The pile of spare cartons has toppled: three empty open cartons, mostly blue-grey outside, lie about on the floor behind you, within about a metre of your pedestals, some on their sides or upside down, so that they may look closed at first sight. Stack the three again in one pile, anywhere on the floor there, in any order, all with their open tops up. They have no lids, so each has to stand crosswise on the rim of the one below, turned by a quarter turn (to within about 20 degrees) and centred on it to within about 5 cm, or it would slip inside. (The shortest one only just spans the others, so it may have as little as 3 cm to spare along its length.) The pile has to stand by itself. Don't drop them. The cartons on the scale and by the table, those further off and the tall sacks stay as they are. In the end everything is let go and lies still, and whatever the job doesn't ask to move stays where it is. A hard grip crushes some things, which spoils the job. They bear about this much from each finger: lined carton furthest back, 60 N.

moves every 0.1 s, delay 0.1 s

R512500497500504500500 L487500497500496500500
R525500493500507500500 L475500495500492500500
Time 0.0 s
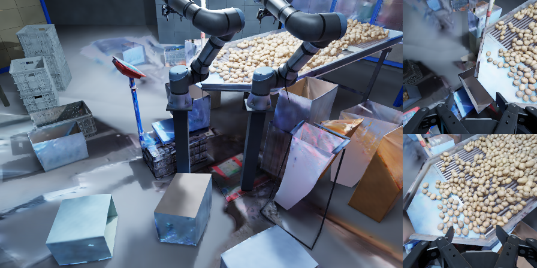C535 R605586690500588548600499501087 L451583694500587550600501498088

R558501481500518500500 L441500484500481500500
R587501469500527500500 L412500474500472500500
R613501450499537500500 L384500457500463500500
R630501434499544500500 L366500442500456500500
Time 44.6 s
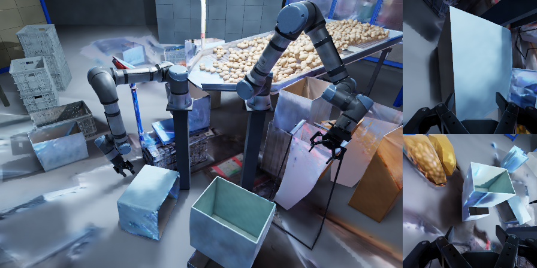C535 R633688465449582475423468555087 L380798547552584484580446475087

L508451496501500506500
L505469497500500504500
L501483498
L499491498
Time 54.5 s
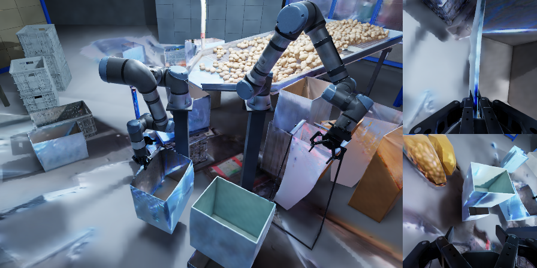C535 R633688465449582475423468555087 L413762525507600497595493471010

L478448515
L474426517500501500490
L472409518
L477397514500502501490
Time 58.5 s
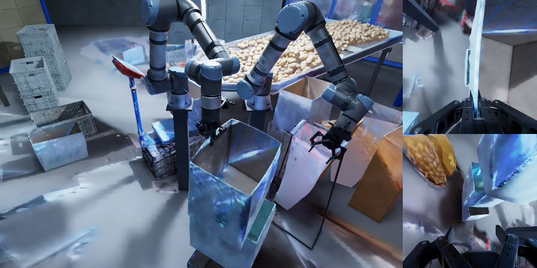C535 R633688465449582475423468555087 L510657450501600493589496454010

L500505501
L500504500
L500503500
L500502500
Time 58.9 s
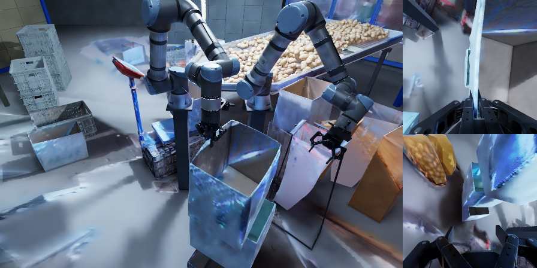C535 R633688465449582475423468555087 L510659450501600493589496454010

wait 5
L500501500
L500503500
L500508501
L501512501
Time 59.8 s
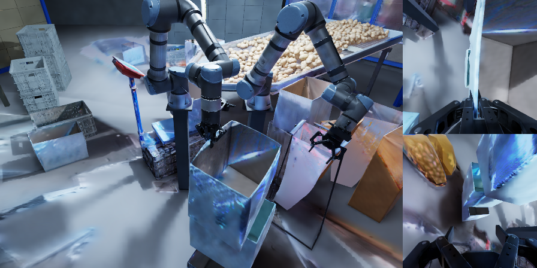C535 R633688465449582475423468555087 L510660450501600494589496454010

L501514501
L501516501
L501513500
L500510500
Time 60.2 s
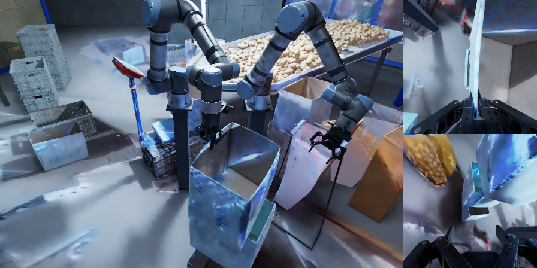C535 R633688465449582475423468555087 L511663450501600494589496454010

L500506500500499500540
L500504500500499500540
L500502500500499500540
L500502500500499500540
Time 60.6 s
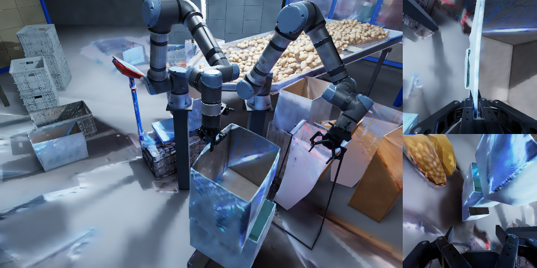C535 R633688465449582475423468555087 L511664450501600493589496454015

L500502501500500500540
L500501501500500500540
L500500501500500500538
L500500500500500500538
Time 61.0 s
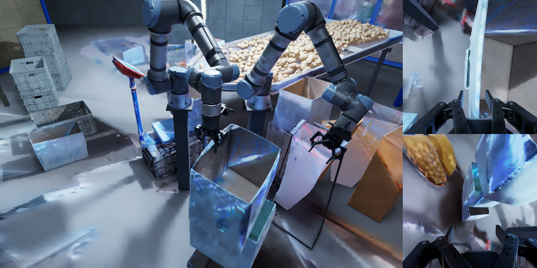C535 R633688465449582475423468555087 L511665450501600493589496454053

L500499500500500500530
L500499500500500500517
hold
hold
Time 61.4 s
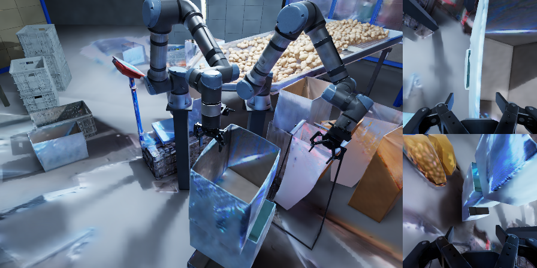C535 R633688465449582475423468555087 L511665450501600493589496454087

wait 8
L500494500
L500488501
L500471502
L500456503
L497444511
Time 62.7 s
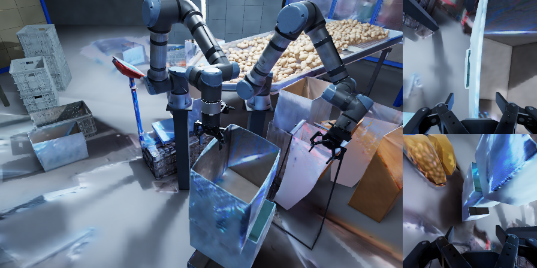C535 R633688465449582475423468555087 L511662451501600493589496454087

L495436518
L491438529
L489443538
L489456537
